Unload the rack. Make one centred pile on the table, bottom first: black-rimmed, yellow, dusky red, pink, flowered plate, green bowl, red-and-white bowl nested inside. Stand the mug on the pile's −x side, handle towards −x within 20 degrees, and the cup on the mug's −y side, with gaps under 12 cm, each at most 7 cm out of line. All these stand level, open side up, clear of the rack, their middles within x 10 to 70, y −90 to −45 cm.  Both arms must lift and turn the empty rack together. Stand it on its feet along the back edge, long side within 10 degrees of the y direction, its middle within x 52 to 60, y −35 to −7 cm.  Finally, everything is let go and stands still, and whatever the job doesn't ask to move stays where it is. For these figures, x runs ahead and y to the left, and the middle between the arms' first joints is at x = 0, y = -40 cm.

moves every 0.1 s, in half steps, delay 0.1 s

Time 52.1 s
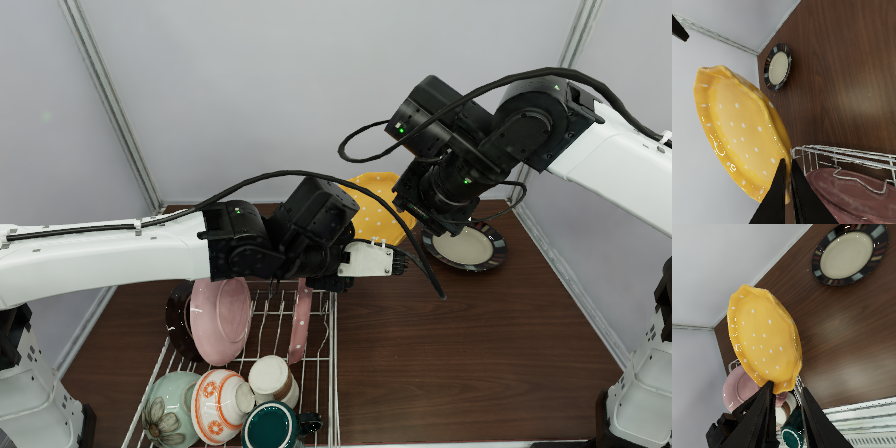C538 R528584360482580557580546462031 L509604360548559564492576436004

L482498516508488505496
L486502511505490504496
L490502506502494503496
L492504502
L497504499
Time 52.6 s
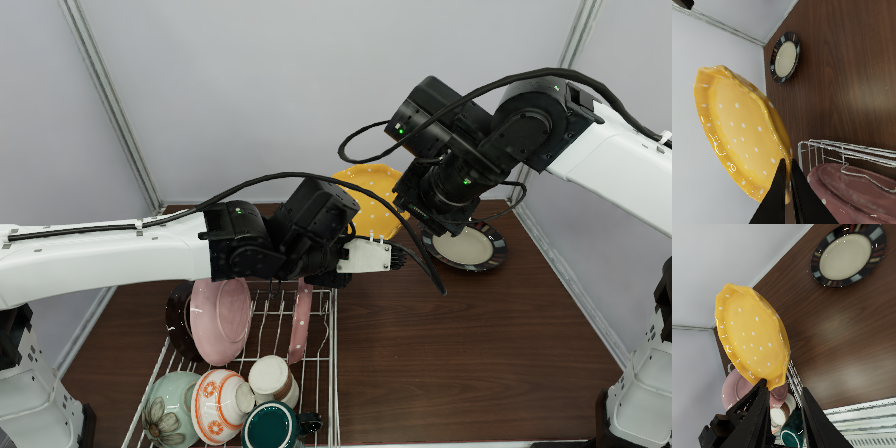C538 R528584360482580558580546462031 L507603363544557569494579439004

L499506498
L499506498
L498504497
L498504497
L498504497
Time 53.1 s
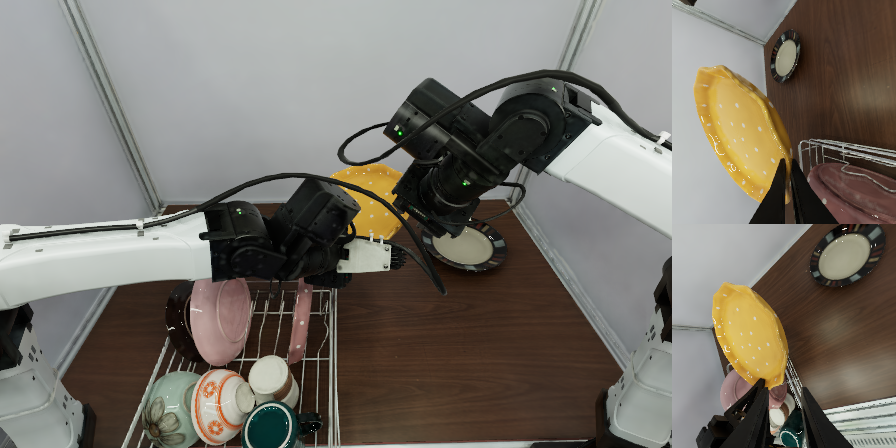C538 R528585360483580557580545461031 L507604363544557570494579439004

R500496500 L498504497
R500496500 L498504497
L498504497
L499502498
R496498500
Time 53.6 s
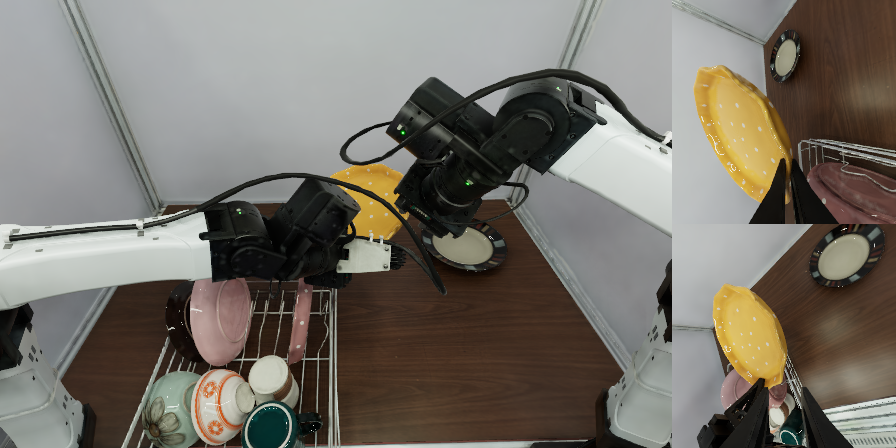C538 R529584360482580558580546461031 L507604363543557569494579439004

hold
hold
hold
hold
R495508508
R493516511
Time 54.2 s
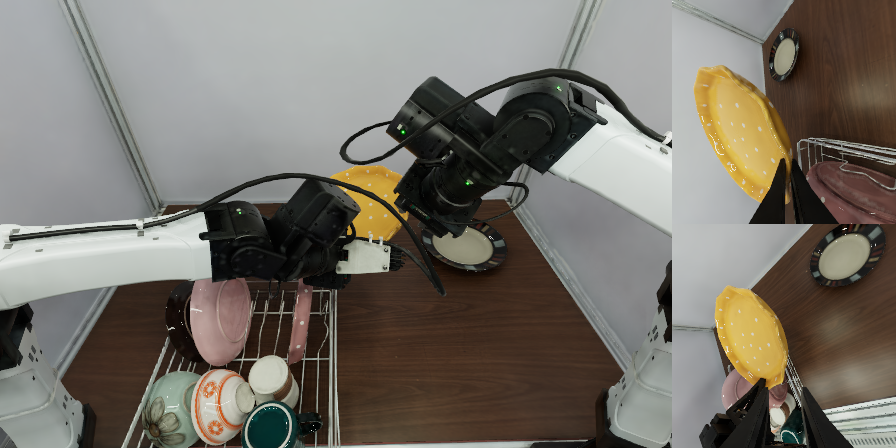C538 R528584360482580558580546461031 L507604362543558569494578438004

R492532521498500501500
R491540527
R492536529498500504500
R493526527
R492520521
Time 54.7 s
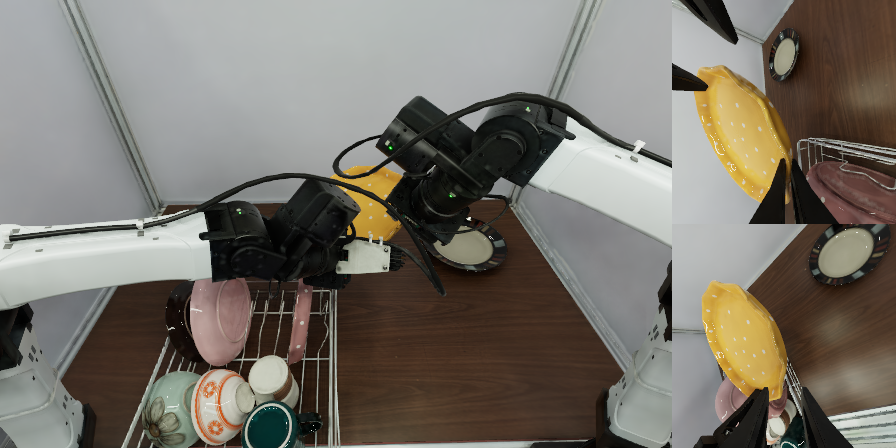C538 R527592364484580558579545459031 L507604362543558569494578438004

R493516516499496505500
R494514513
R496512512
R497510511
R499510510
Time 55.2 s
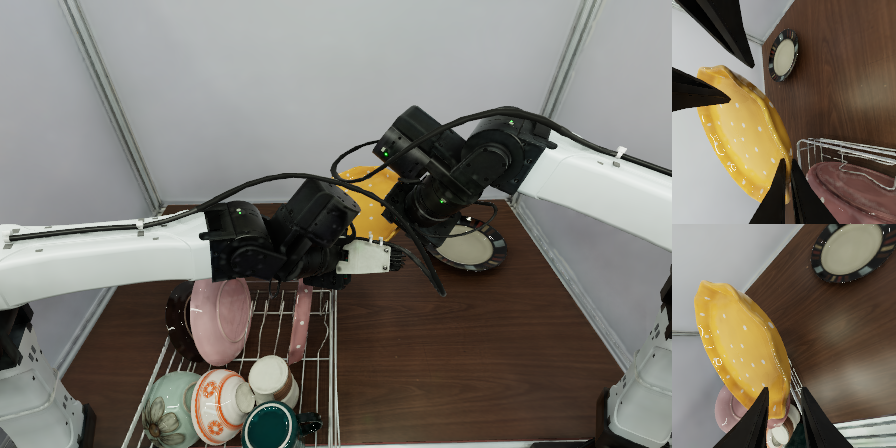C538 R526594366482580558578547459031 L507604362543558569493578438004

R499514510
R500510507
R500506504
hold
hold
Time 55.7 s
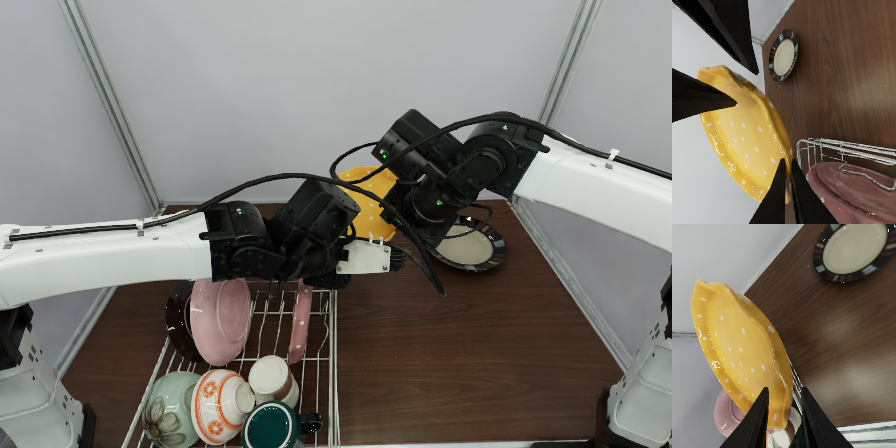C538 R525596368482579558578548459031 L507604362543558569494578438004

R503504501
R503504501
hold
hold
hold
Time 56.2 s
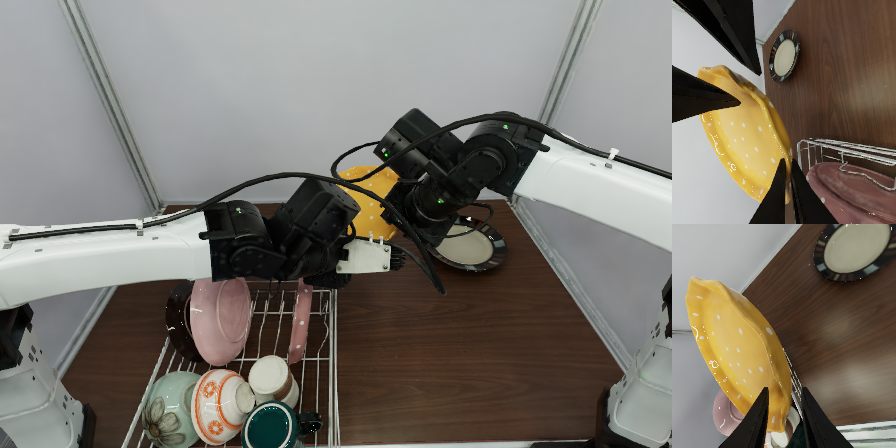C538 R525596368481580557579547460031 L507604362544558569494578438004

hold
hold
hold
R500500500500502500469
R500500500500502500468
R500500500500502500482
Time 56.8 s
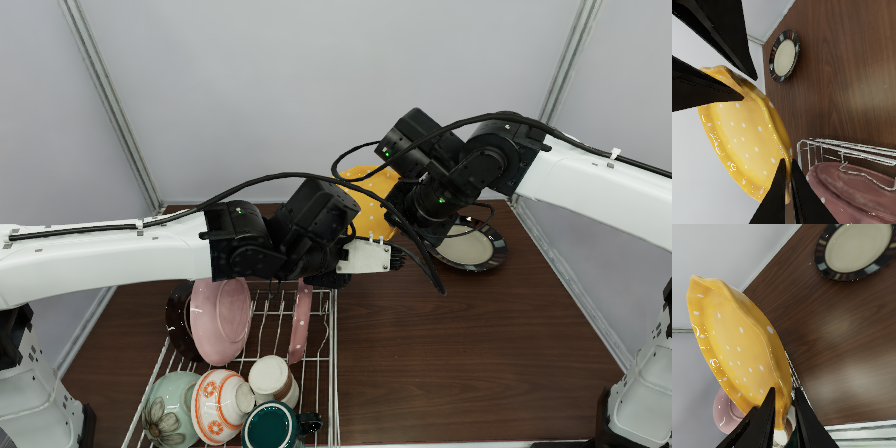C538 R526596368481580557578547459006 L507604362543558569495578438005

R499500498501500497494
R499500498501498497494 L502502499501502502526
R499500498501498497494 L502502499501502502526
L499502498501502502522
L493512500
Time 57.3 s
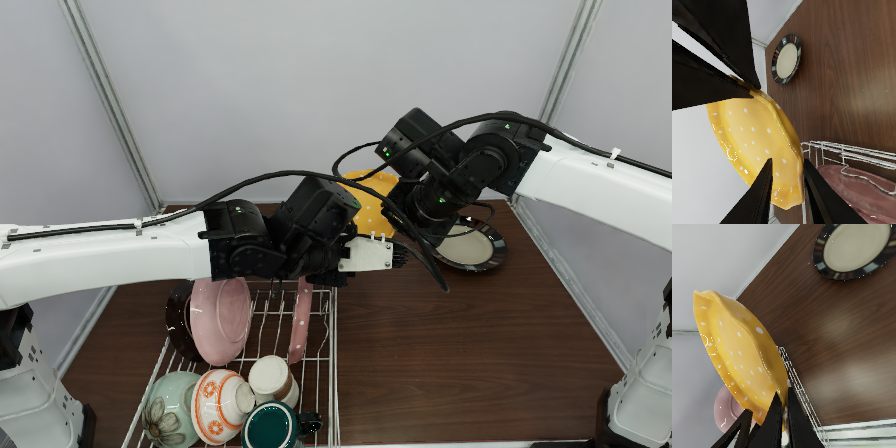C538 R526596368481580556578547459005 L508602362545556569495579439029

L493512500
L493512500
L491510494
L489506490
R506502506 L483498480497498502500
R509506511499502498495 L477492474
R517516520496504498495 L472488466491492496492
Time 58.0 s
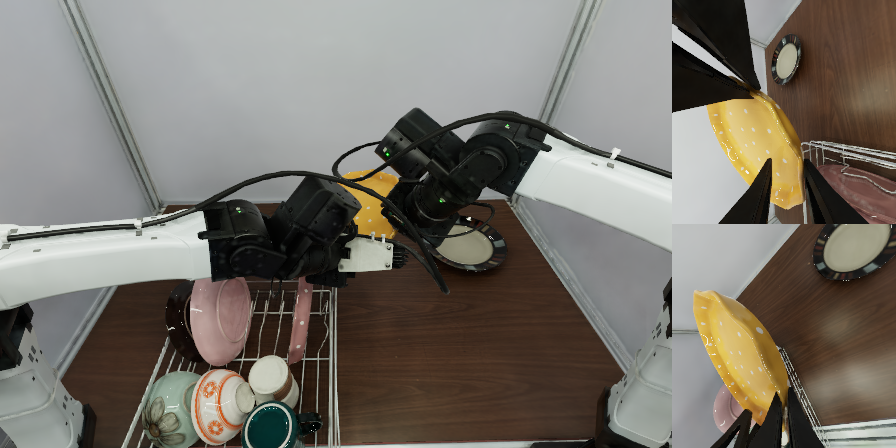C538 R526597367481581556579546460005 L508602361545556569494579439030

R522526529495506499495 L467486461483488492492
R532540544491510501495 L465496465473482483494
R535548554489512502495 L465512470464478480500
R529540567491514512495 L469540468455478483500
R524530574495514519495 L471562468448478485500
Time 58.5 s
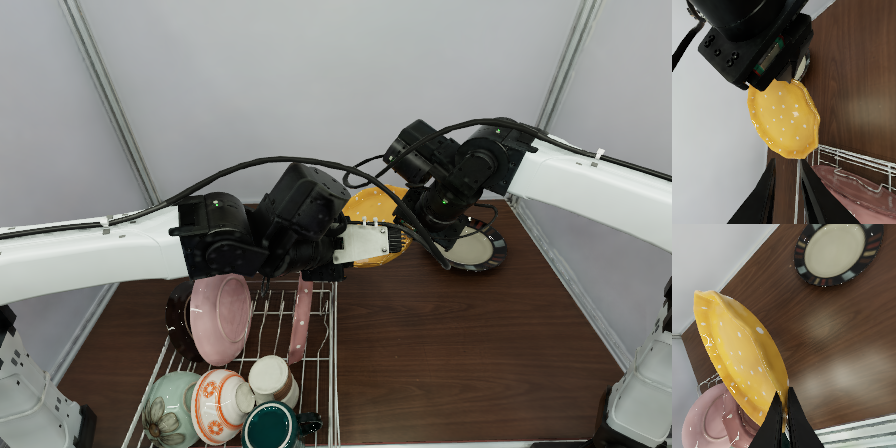C538 R536606372492587548581533453005 L506595359548553570513575435023

R508514563500510523495 L474564469453484491500
R504512568504510526495 L471564468452486490500
R502514572503508528495 L466564467448486487500
R494510567505506527495 L465562470453488491500
R507514573505508527495 L460568466450488491500
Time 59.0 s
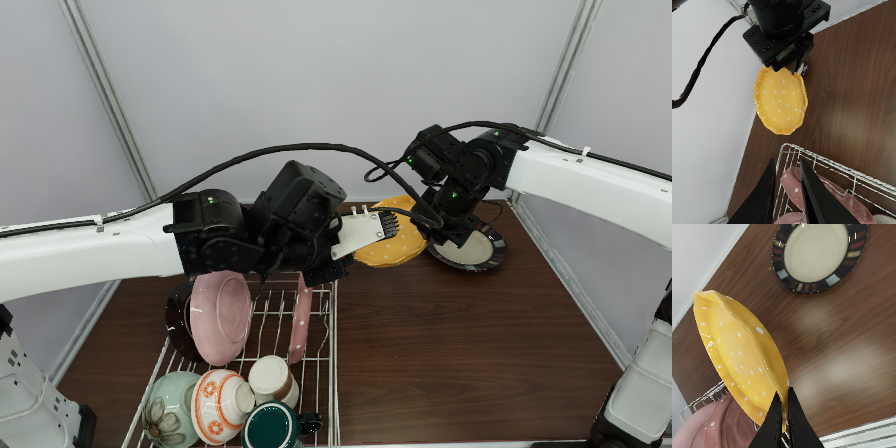C538 R545614380494591540578529445005 L505596357550557565531558425023

R513516574505510527495 L459576464446488493500
R503510566505506527495 L461582463450490498500
R512512570506508529495 L459580464447488495500
R516514572508508528495 L457580461445488491500
R506510564509506530495 L460578461450490495500
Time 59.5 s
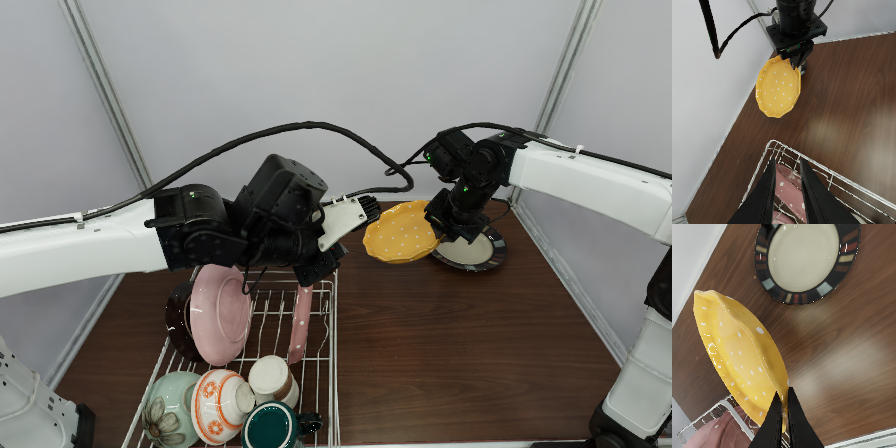C538 R554622387493594535574529439005 L502598356554560559544539420023

R515512566509508530495 L458574462448490492500
R519514570510506531495 L462572460446488488500
R508508563512504530495 L463574462451490492500
R519510566512506530495 L464570461449490489500
R523512568513506529495 L466566460447490486500
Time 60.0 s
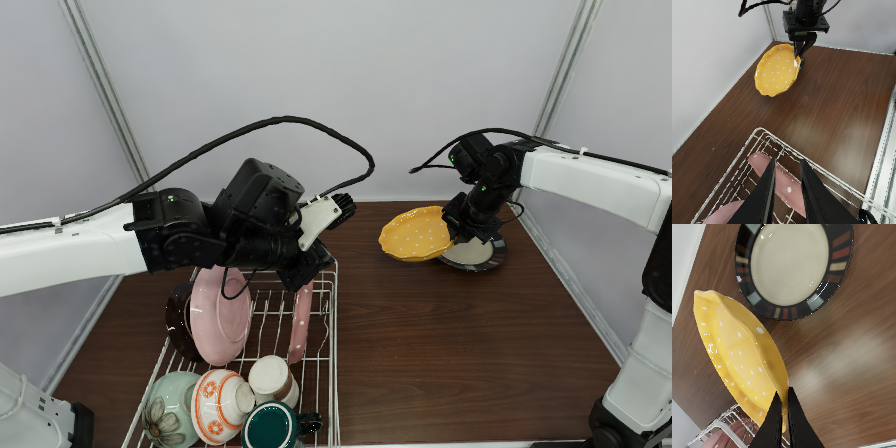C538 R565629394491595531568529433005 L496601355556563553555519419023

R511506561513504529495 L467564461452492490500
R522508564516506530495 L466564460449490486500
R530510564516506530495 L467564457448490485500
R517504558517504532495 L470566458451492488500
R526508562519504531495 L466566460449490486500
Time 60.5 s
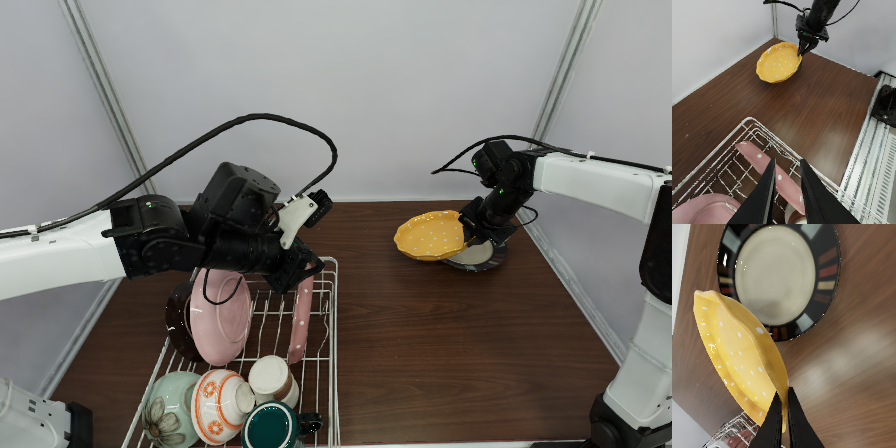C538 R576635398486595529562531428005 L491603353561563547563496423023

R530510561520504532495 L468564459447490483500
R518504557521502531495 L470566458451492488500
R525508557521504531495 L470566458448492487500
R528508558526504531495 L473564456446492484500
R517502555526502531495 L472568458451494488500
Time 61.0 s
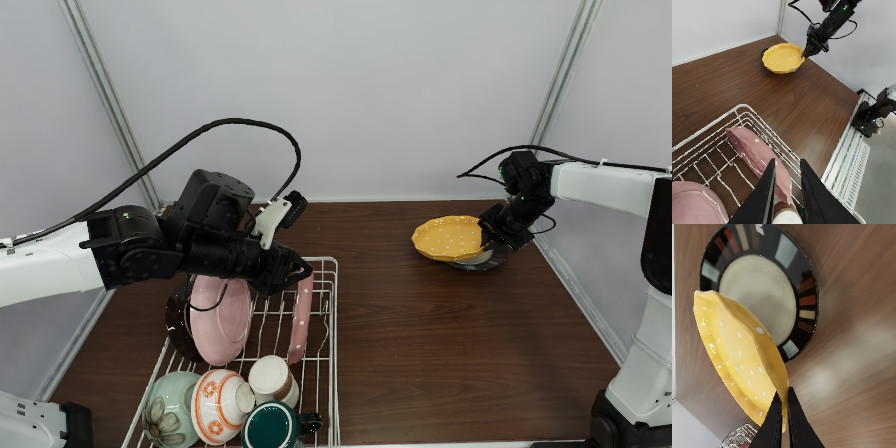C538 R587642402482594530556535425005 L487605352567561542567474431023

R517500555528502530495 L471570457448494487500
R513496555528502527495 L476564456451494488500
R504492553530500526495 L476566456451496488500
R496486551529498524495 L479562459455498492500
R492484549529498524495 L481562460459498494500
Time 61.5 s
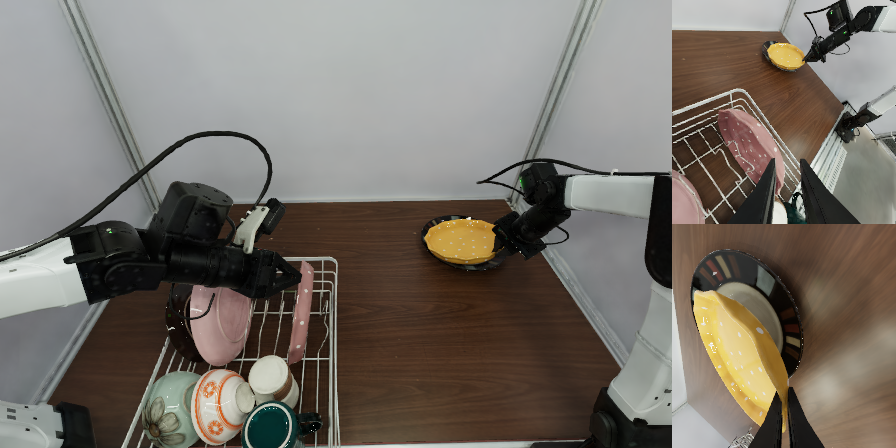C538 R595648403480592534551539423005 L483608350572558539567455441023

R490482548529498524495 L483562461460500496500
R489480547528498523495 L483564461461500498500
R490480546526498524495 L482564462462500500500
R490478546525498522495 L484562463463502501500
R490478546528498523495 L484562463463502501500
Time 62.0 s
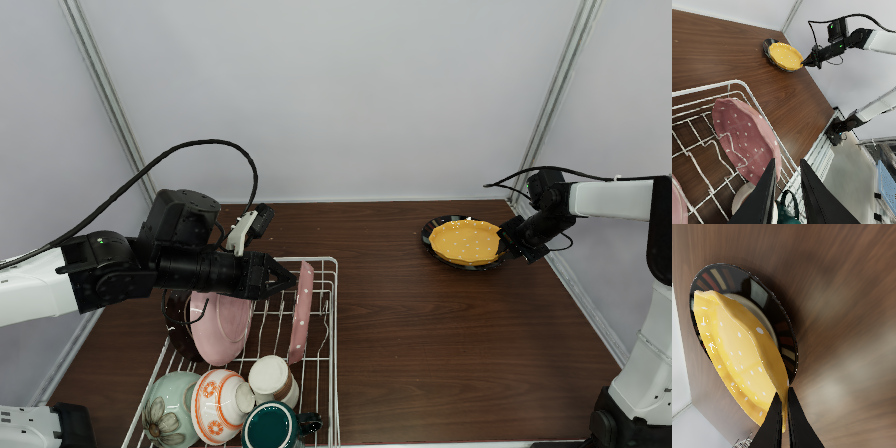C538 R598651405479591536549542424005 L481609349575555537566446448023

R489480544527498521495 L484564463463502501500
R484478543527498521495 L485564464467504504500
R479472543526496519495 L487562463471506506500
R478468544526496519495 L489558467472506508500
R477466542524496520495 L491558466473506509500
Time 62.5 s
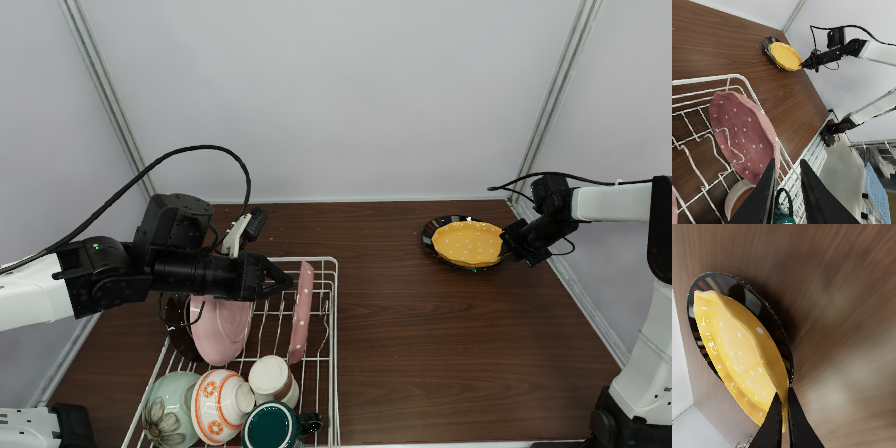C538 R599652405479590538548544424005 L480609348576554536564441452023

R477466542524496520495 L489560467473506509500
R477466540524496520495 L489560467476506510500
R477468540523496519495 L488556470478506511500
R480470533519498516495 L491540477482506509500
R483474527516498514495 L493522485488504507500
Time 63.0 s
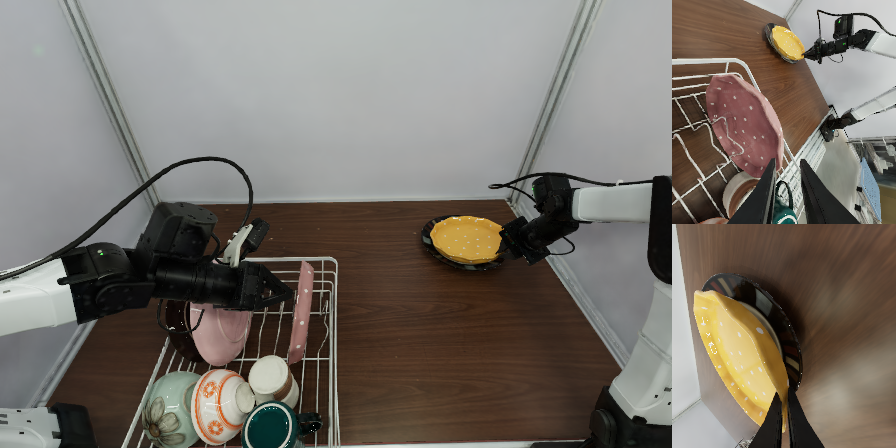C538 R598651407475587542547549427005 L479615345576558530565438456023

R486478520512498512495 L496514493493502504500
R492484514509498506495 L498508497
R495490508505500504495 L500504500
R499494503
R500496500
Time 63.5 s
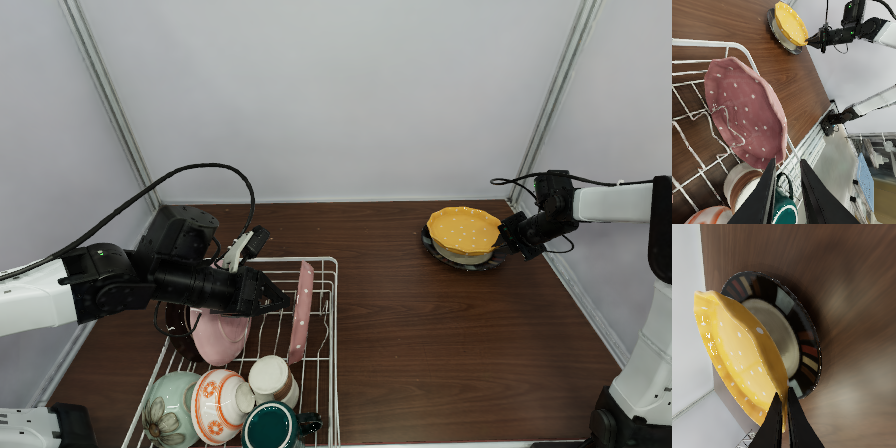C538 R596649410470583547544556430005 L479616344575560527565438457023

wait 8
R502502499502502499495 L505502504
R500506500503506501495 L509506506
R501516502507510503495 L521514511
R500522507510514505495 L530518515
R500510512512510504495 L525512510
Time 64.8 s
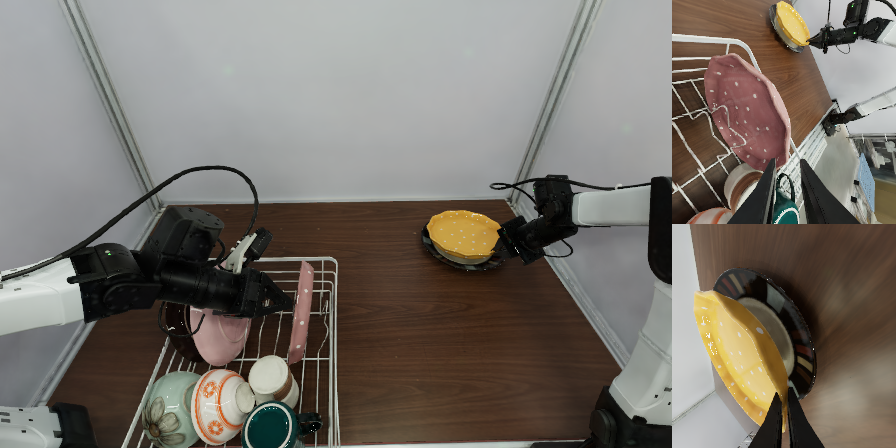C538 R596653408470583546541555427005 L480619345574562526567438458023

R500506519514508503495 L526508508
R500502523515506502495 L523504507505500497500
R498506524514506501495 L526504508505500497500
R499510517512504500495 L523506507
R498512515509504499495 L519500507
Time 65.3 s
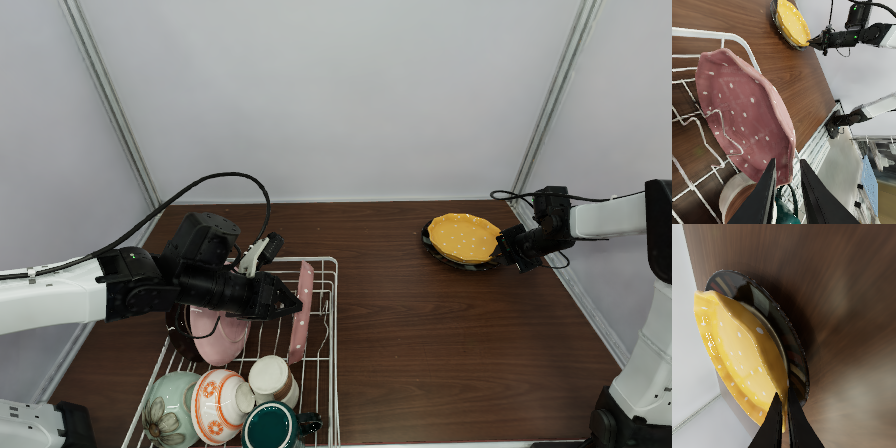C538 R596656408470581551537559428005 L484623346573563526567439458023

R499516514506502499495 L516496507504500495500
R499518514 L515494505504500495500
R499518514 L514494503505500497500
R498522513 L513494502
R498528508 L510492501
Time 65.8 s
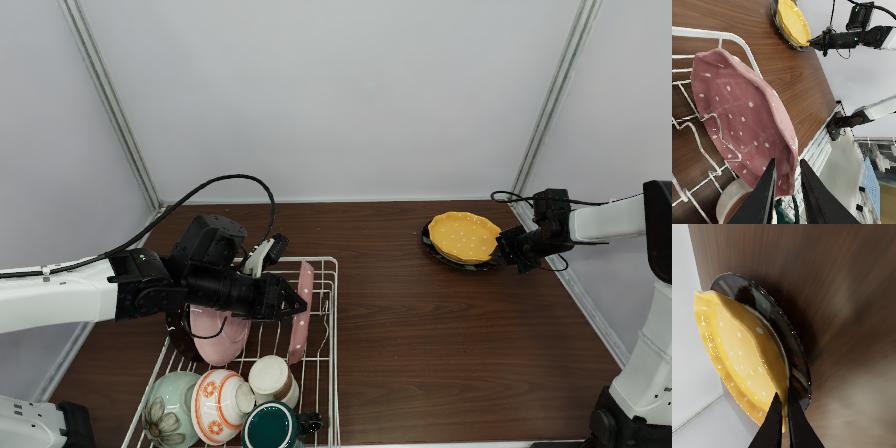C538 R596656410470579553536561430005 L485624347573563527567439458023

R498528508 L507492500
R499526505 L507492500
R497522507 L507492500
R498520508 L507492500
R498520508 L504494500
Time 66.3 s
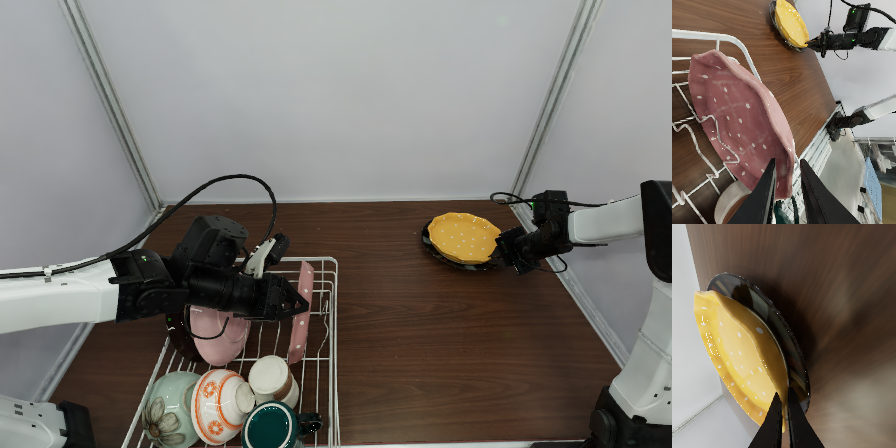C538 R596657410470579553536561429005 L486623347574562527567439457023

R499518505
R502512503
R502502503
hold
hold
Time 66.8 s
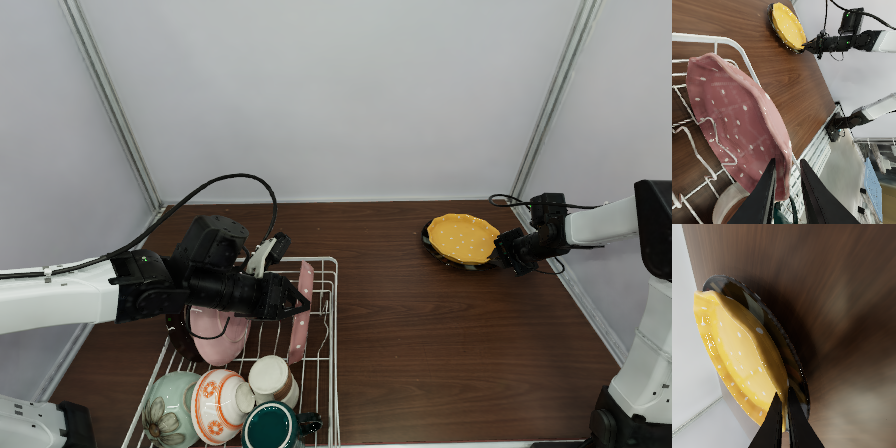C538 R597659411471579554536561430005 L486623347574561528566439457023

hold
R502502499500500500514 L500500500500500500477
R501502497500500500508 L500500500500500500477
R502498496500500500507 L497500499499500498489
R504500484495500499500 L497498499500502496500
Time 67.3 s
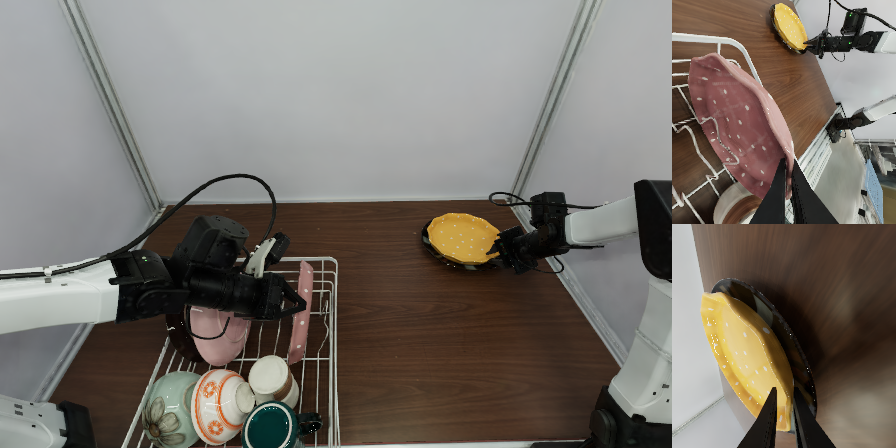C538 R597658412471577556536563432014 L486623347574562528567439458005

R508490474493500500500 L493496500501500490500
R511478465493500500500 L488496500501500486500
R515464456493500500500 L483494499500500481496
R519452446493500500500 L480494498499500479496
R519456446491500501500 L478494499498500478496
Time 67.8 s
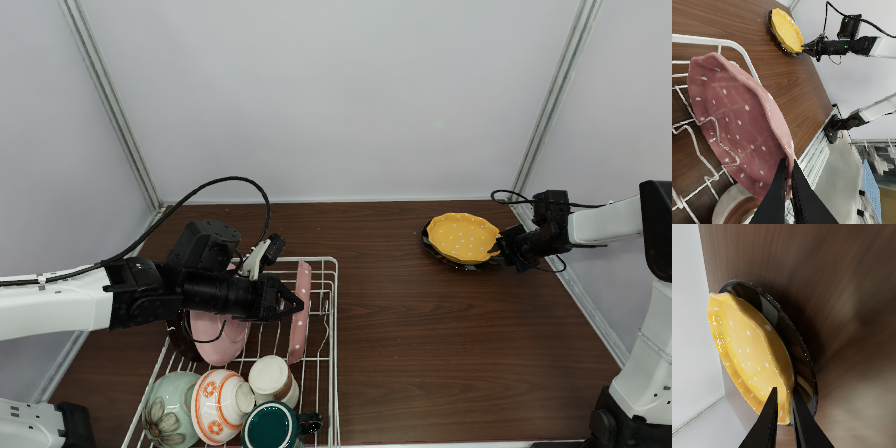C538 R598654411471577557535564432014 L484623347577556530563436457005

R515470448490498499500 L478492499497500476496
R509502445481498500500 L478490499497500476496
R505530443474498499500 L477488497497500476496
R506540445473498498500 L476484498499500475496
R505538447473498498500 L476478498498500473496
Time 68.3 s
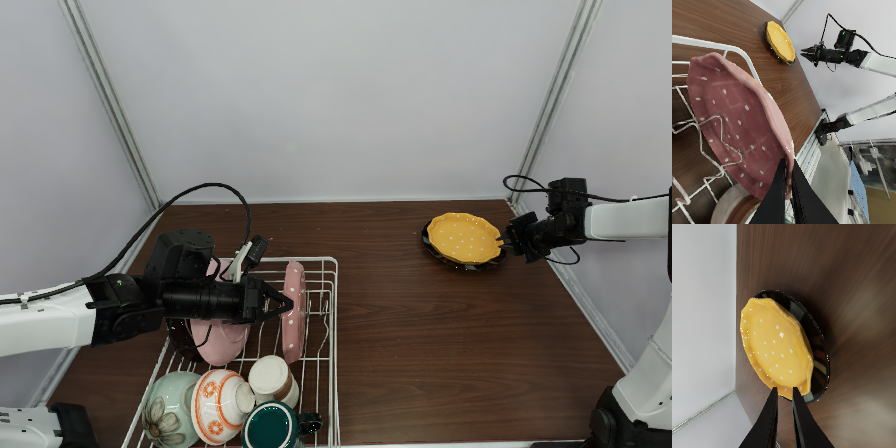C538 R599645411470572562535569436014 L480622347583546531555428458005

R507538449475498497500 L476472498499500472496
R506536452476498498500 L477466500499500472496
R505530457478500499500 L478464499499500475496
R501524464484500500500 L481462500500500477496
R498516473487500501500 L482458501503500477496
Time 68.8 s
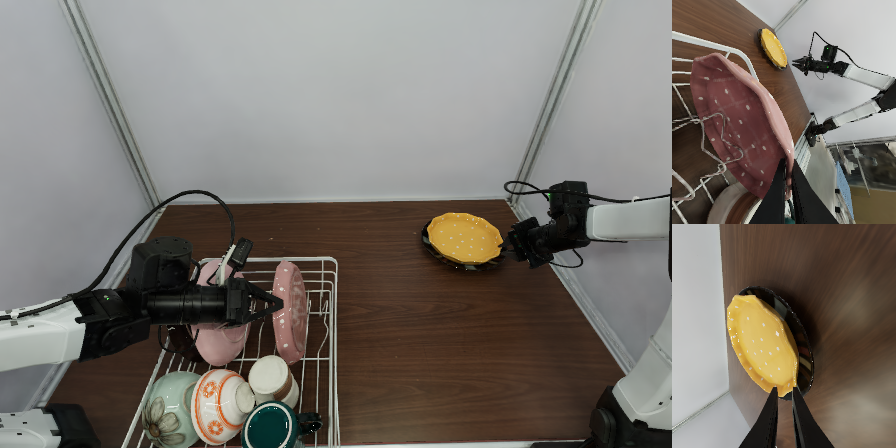C538 R600649407471577556536564432014 L476621347588537530547422460005

R500510484491500501500 L479456501504500476496
R499504494 L481454500503500477496
L483454499503500477496
R500496504 L486454497502502476496
R501496506 L492456491501504478496
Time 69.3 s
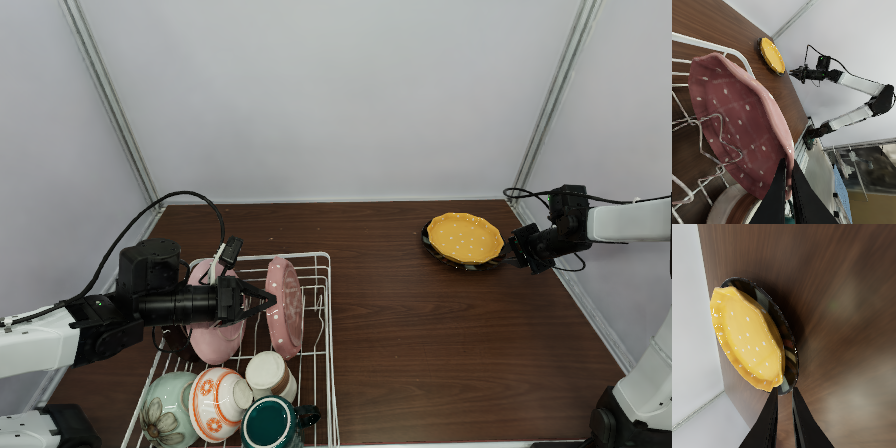C538 R599650404470580553536560429014 L473621349588533534545420460005

R501496506 L497456488501506478496
R501494506 L501456486500508481496
R501496506 L502456485500510481496
R501494506 L502456485501510483496
R501494506 L502456485501510483496
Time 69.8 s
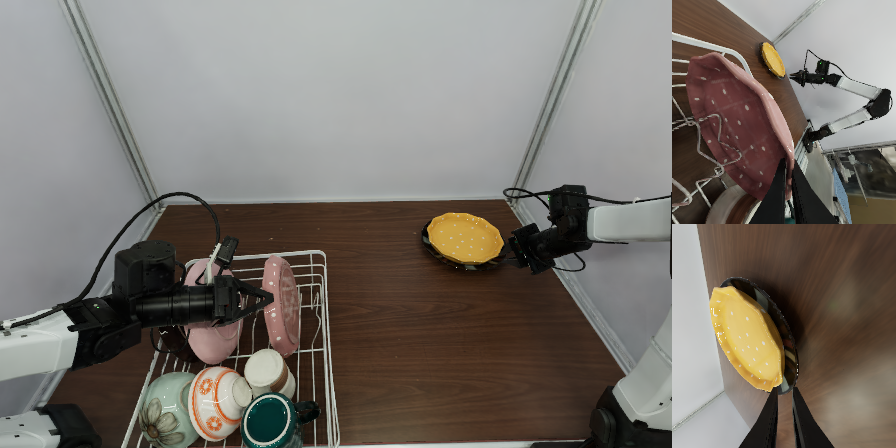C538 R599650404470580553536560429014 L472620350588531535544419461005

R501496506 L504458484501510483496
R501496506 L506458482501510483496
R501494506 L507458481501510483496
R501496506 L507458481501512483496
R501496506 L507458481500512484496
R500496504 L507458481502512485496
R500498504 L507458481502512485496
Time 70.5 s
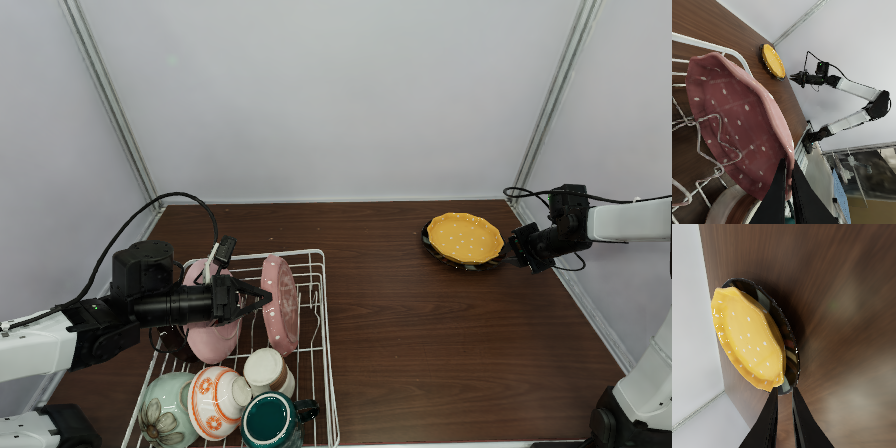C538 R599650404470579553536561429014 L472620350588531536544419461005

L507458481501512486496
R500500500 L500500500500500500496
R500500500
hold
hold
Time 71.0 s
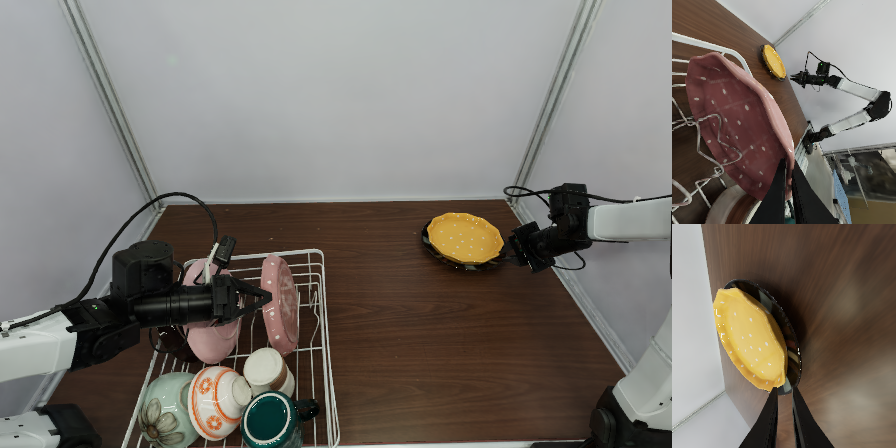C538 R599650404470579553536561430014 L472620350588531536545419461005

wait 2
L503496498
L506496499499502503496
L509494499499500505496
L513494502499500510496
L516492504499498514496
L518490503499498517496
L516492504500498516496
L515492505501500513496
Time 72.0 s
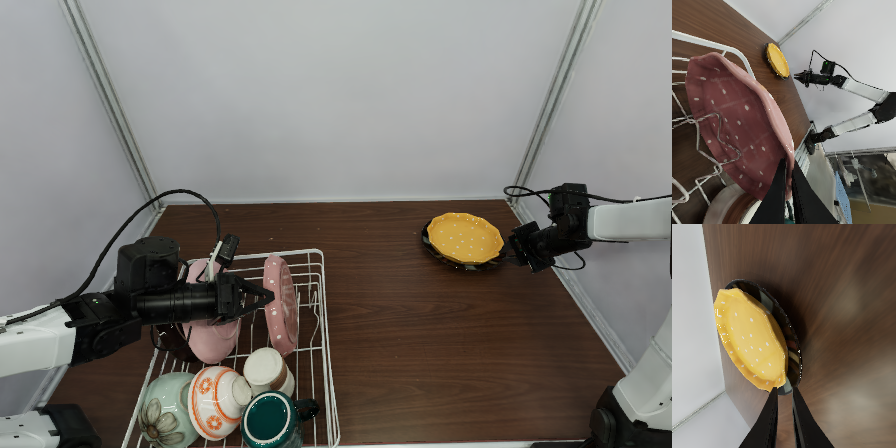C538 R599649404470579554536561430014 L473620350585537537550421464005

L512494504503500510496
L509494504504502507496
L508494502504502507496
L508494502504502507496
L508494502504502507496
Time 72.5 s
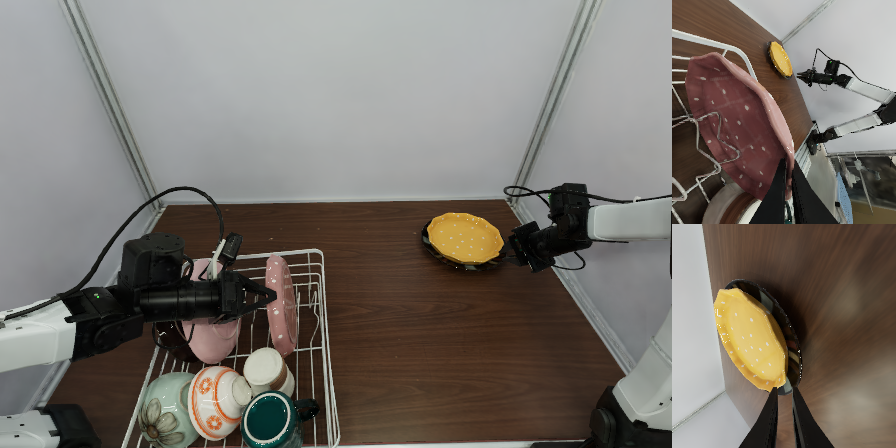C538 R599649404470579554536561430014 L474620350584539537552422465005

L507494503506502506496
L504496502507502503496
L502496503
L502494503
L500494504
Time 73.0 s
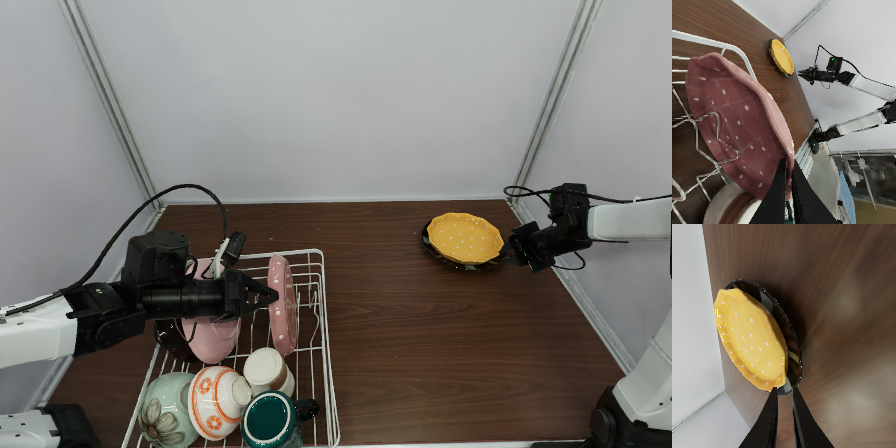C538 R599650404470579554536561430014 L474620350584541536553423464005

L500494504
L500494504
L500494504
L500494504
L499494503
L501494502
L500490504
L500488504
L499480505501500495496
L497472507502500492496
L491466508502500487496
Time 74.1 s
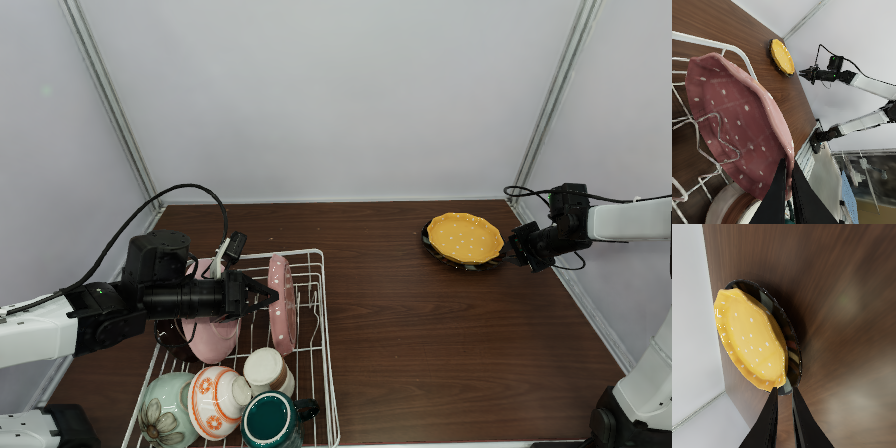C538 R599650404470579554536561430014 L474620350583542537554424464005

L489458505503500482496
L483454503504500476496
L480450503505498474496
L478450502508498471496
L478456499509498473496
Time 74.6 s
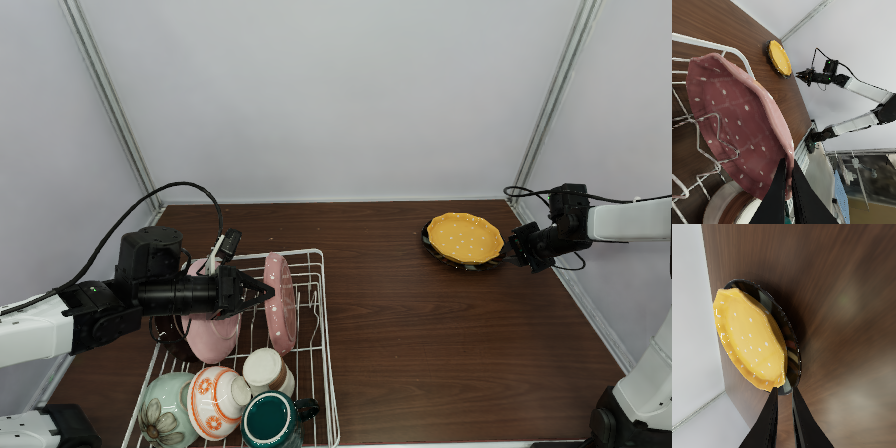C538 R599650404470579553536561430014 L472617351586537536549420466005

L481464500510498475496
L482464501510498475496
L480464503510498475496
L482464501510498478496
L484464500511498479496
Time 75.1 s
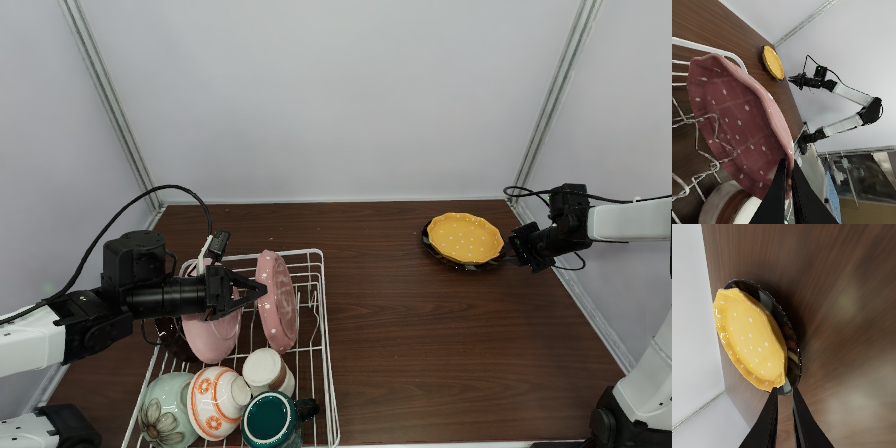C538 R599650404470579553536561430014 L470616350588530536542416466005

L488466500511498484496
L491470501511498484496
L492472502511498487496
L494472501511498487496
L494472501511498487496
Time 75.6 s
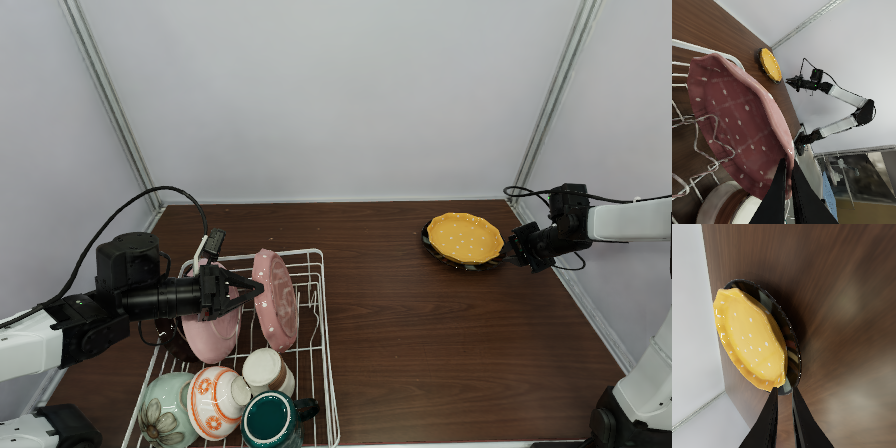C538 R599650404470579553536561430014 L469615350589528536540415466005

L494472501510500489496
L497474502509500492496
L501478502507500493496
L504486500507502496496
L504490500
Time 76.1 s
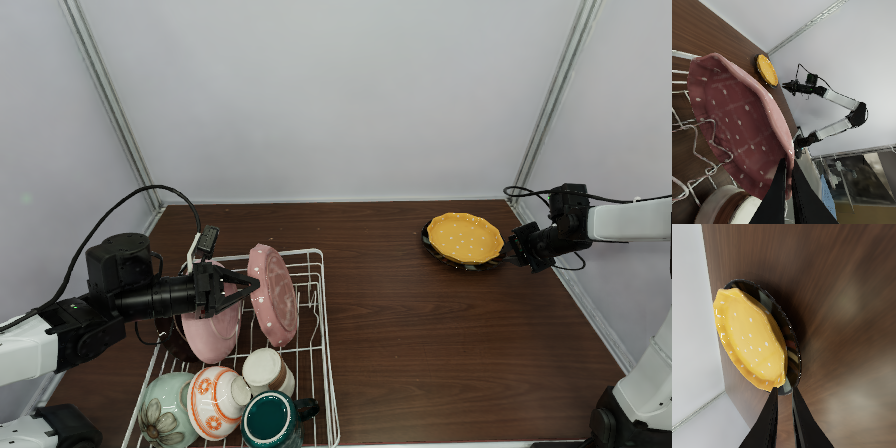C538 R599650404470579553536561430014 L468612351590522539537415464005

L502496499
hold
L503498498
hold
L499498498
L497498499501502497496
L489498497501502495496
L485496495503504489496
L481492493502504485496
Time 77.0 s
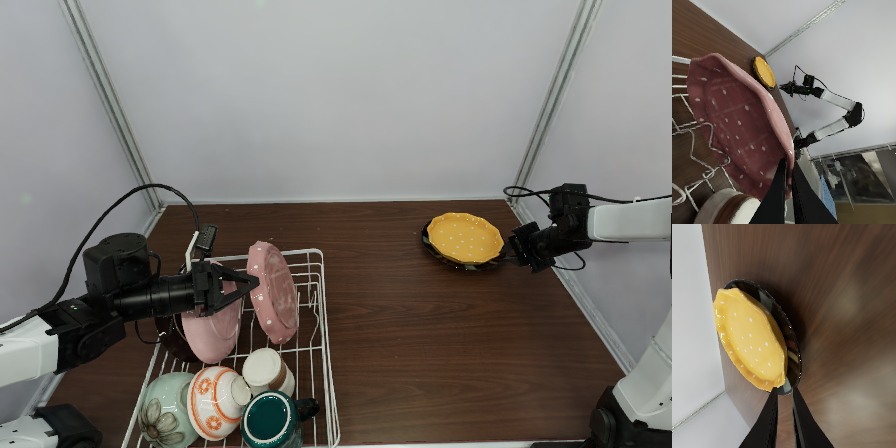C538 R599650404470579553536561430014 L467612351590519538535414462005

L480486494501504483496
L484480493501502483496
L486474492501502483496
L491466494501502486496
L495460496497502488496
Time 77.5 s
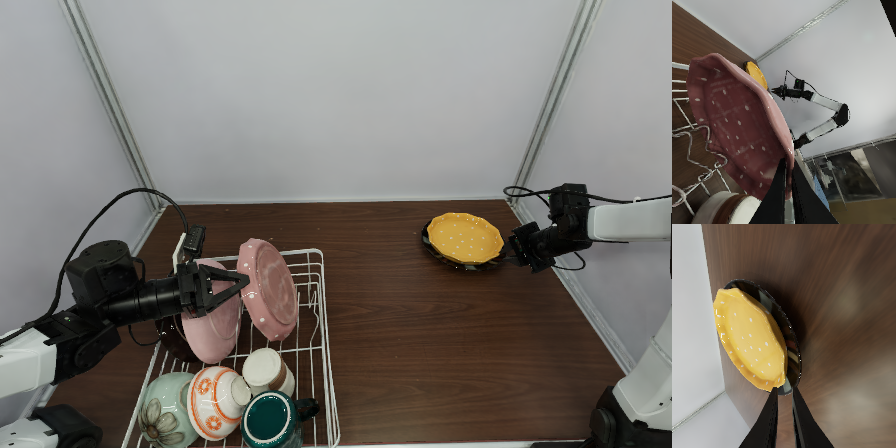C538 R599650404470579553536561430014 L463609350592510538526412459005

L503454498496502493496
L508448502
L510446505497498502496
L509448506497496502496
L506470506493496504496
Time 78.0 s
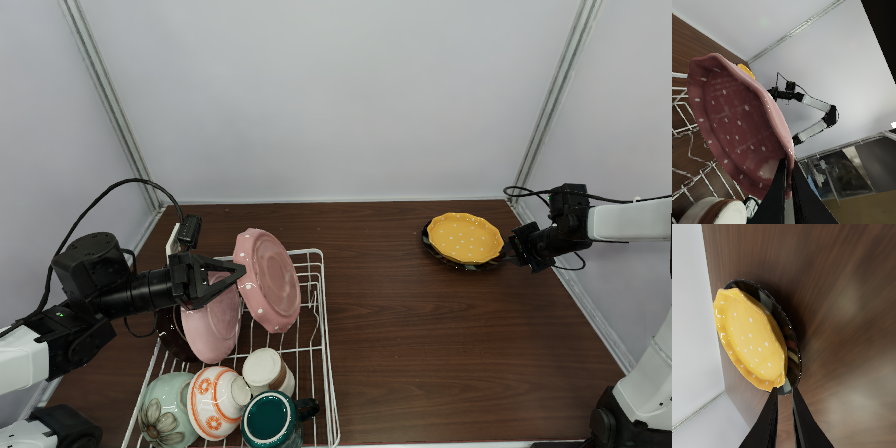C538 R599650404470579553536561430014 L465600349593505535521412457005

L501490509491494505496
L499504510490494506496
L498504513490492506496
L498498513493492504496
L498496513493492504496
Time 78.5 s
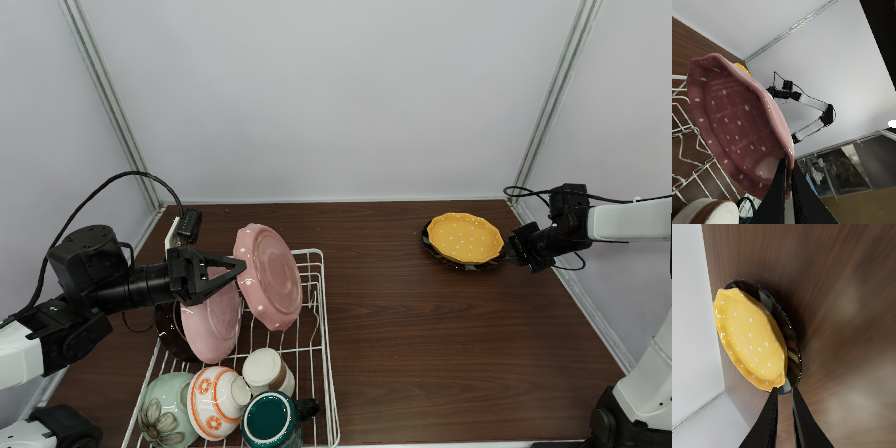C538 R599650404470579553536561430014 L465600349594507535522412458005

L499494510496494505496
L500496507498496504496
hold
L500506500
L502506499
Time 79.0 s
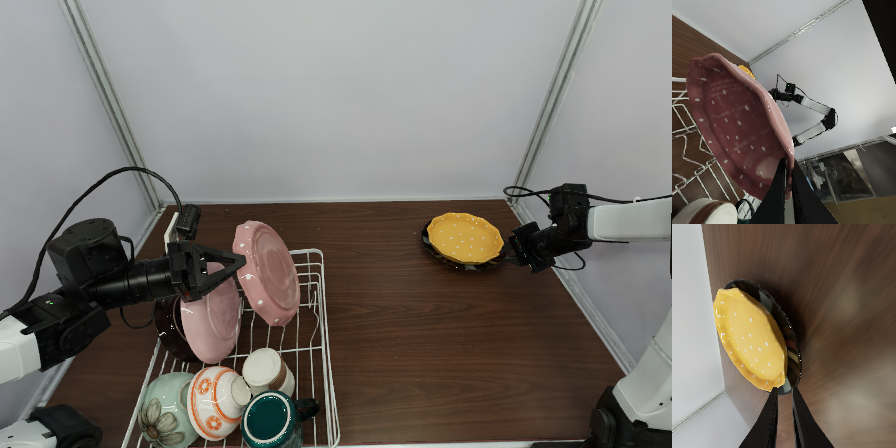C538 R599650404470579553536561430014 L465599351592509537524411461005

hold
hold
hold
hold
R497496499498498501518 L503490501
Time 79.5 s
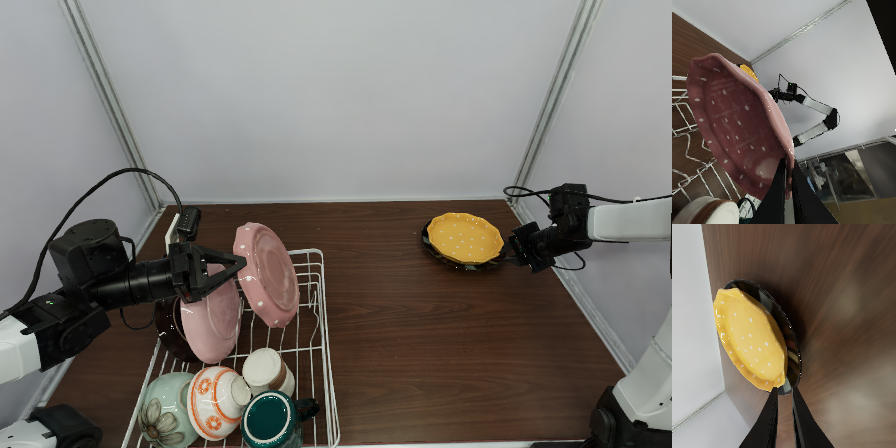C538 R599650404470579553536561430014 L465600351592510538525411461005

R495492499497496499518 L505484501502500503496
R485482498494492501513 L514474501505500511496
R473472498493488500500 L522468501507500519496
R457452503492484498500 L530476503513502529496
R443440507491478496500 L534492505517500539496
